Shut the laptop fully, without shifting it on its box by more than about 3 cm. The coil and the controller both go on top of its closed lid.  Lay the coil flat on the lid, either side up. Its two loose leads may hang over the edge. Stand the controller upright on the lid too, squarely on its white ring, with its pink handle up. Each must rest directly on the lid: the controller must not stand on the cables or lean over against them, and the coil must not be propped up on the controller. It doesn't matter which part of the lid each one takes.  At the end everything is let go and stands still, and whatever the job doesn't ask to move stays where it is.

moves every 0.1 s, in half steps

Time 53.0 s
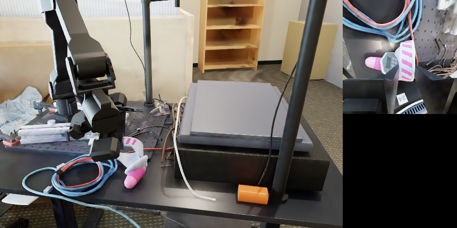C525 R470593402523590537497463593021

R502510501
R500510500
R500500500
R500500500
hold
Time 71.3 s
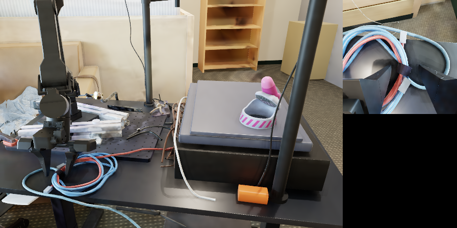C525 R427613394498591459400500505049

hold
R499500502501500498460
R500500500501500498460
R500500500500500500466
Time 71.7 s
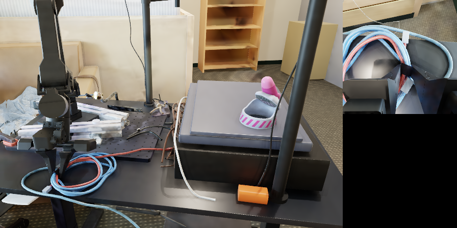C525 R427613395499591459400501505016

R499500502500500500485
R497500501502502501486
R499502502502502501486
R501498498500500500486
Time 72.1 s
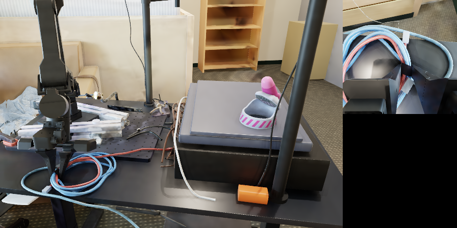C525 R427613395498591459400500505015

hold
hold
R500488500
R500472500
R500454500
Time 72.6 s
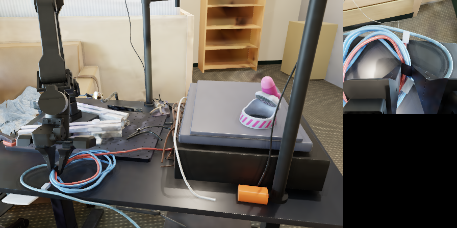C525 R427609395498591460400500505015

R501440498
R500416500494498499490
R498396504492496498490
R495380506490494497490
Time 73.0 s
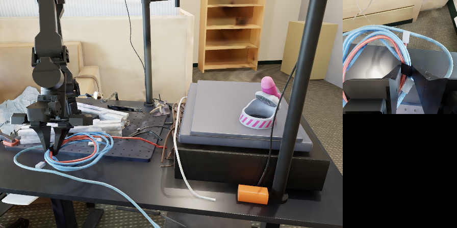C525 R426592395499590456400501504015

R495372506490494497490
R496370507488494498490
R496370507488492498490
R500368509488490498490
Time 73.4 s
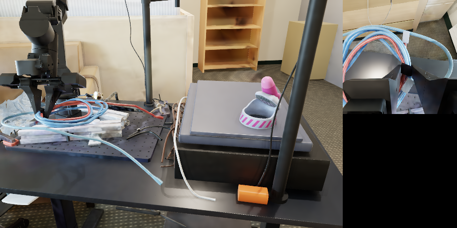C525 R426566395502586449400502499015

R504368514486488497490
R527390526486476497490
R548412537488466498490
R564440542489460499490
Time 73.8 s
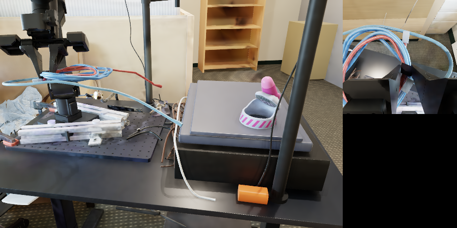C525 R432546400514581443402503480015

R566458546490458497490
R569468545491458495490
R569468545491458495490
R572470547491458495490
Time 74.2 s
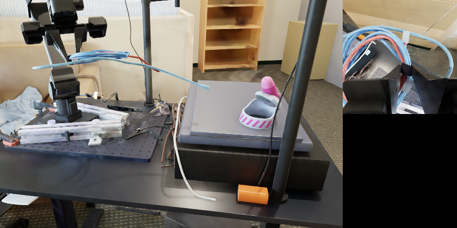C525 R446539409532577445412503453015

R576470549493456496490
R594480554497460496490
R608490557499462497490
R618502560503468499490
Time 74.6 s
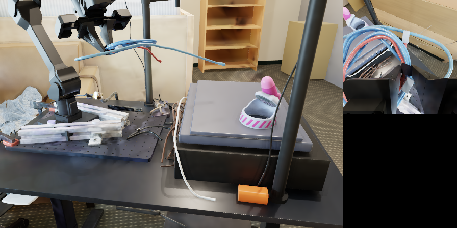C525 R466537420547576455428503430015

R618508555504472500490
R621510554506474501490
R619510553506474501490
R618510555506474501490
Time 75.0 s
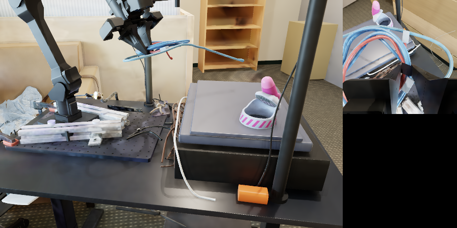C525 R489539431553578467442505418015

R619510553504474502490
R618514551504476502490
R618522551504478505490
R615538543505484507490
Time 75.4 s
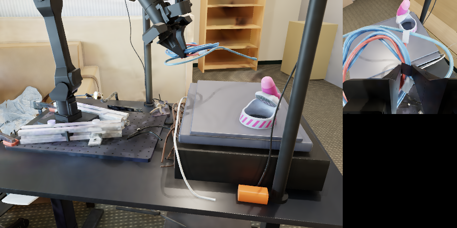C525 R513544441555580477455506411015

R614548537504490509490
R609560530505496512490
R604568525504498514490
R585564520502500513490
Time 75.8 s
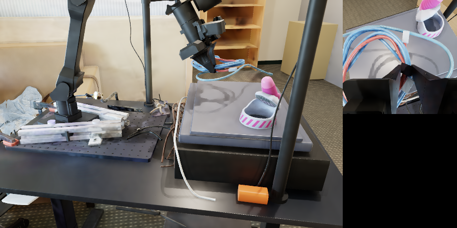C525 R534557447549585482458504409015

R565558514503500511490
R545552508503500511490
R536548505502500510490
R524544501502500510490
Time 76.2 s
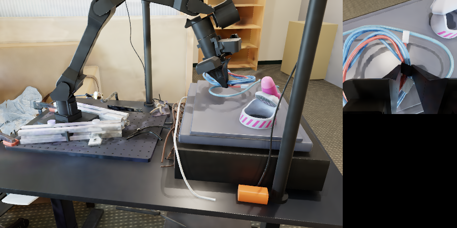C525 R542569449542589482458502409015

R517536502502500510490
R512524502502500505490
R509518500500500504490
R504508502
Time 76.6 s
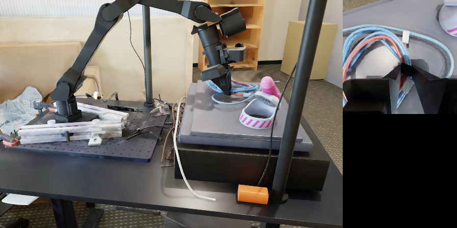C525 R544574449538591482457500409015

hold
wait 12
R501504498
R502510501
R500510500
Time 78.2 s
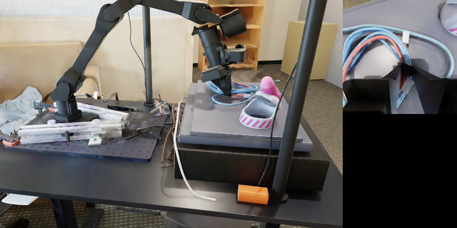C525 R545575449537591482458500409015

R500508500
R500510500
R500508500
R500512500
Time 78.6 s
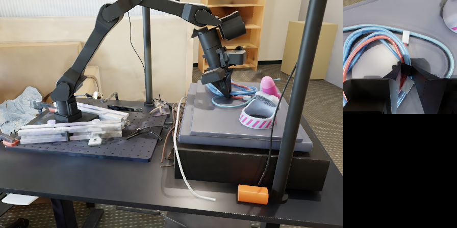C525 R545576449538591483458501409015

R500500500
R500500500
hold
hold
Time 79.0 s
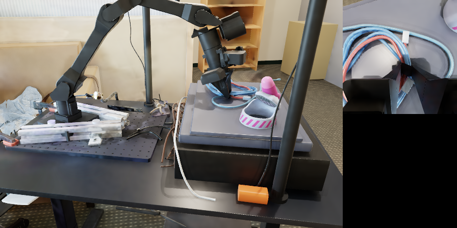C525 R545576449538591483458500409015

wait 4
R500500500501500498534
R500500500501500498534
R500502500500500500530
R500498500500500500508
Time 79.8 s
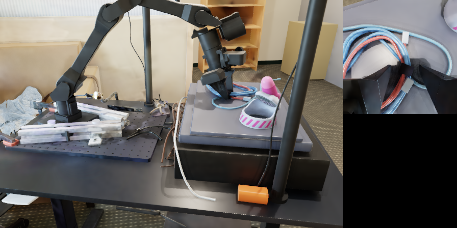C525 R545576449538591483458501409050

hold
hold
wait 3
R495490502
R489480503
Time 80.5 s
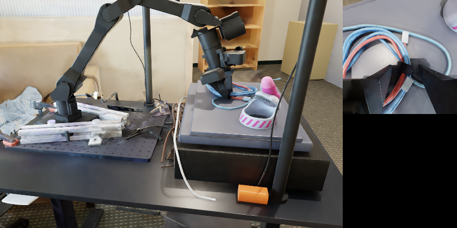C525 R544576449538591483458501409048

R484462505
R479452509
R470438505497500494500
R463430501494500490500
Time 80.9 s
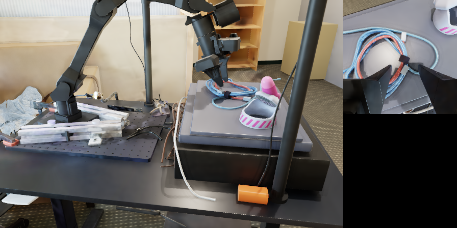C525 R539565451540590482458501409048

R454422496490500484500
R449420494491500479500
R455430492491500479500
R462442491491500482500
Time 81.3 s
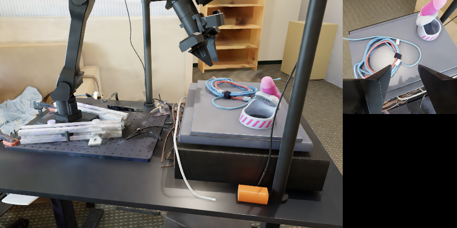C525 R531550450551583477458501409048

R472460492493500487500
R480470494496500491500
R492486498
R496496500
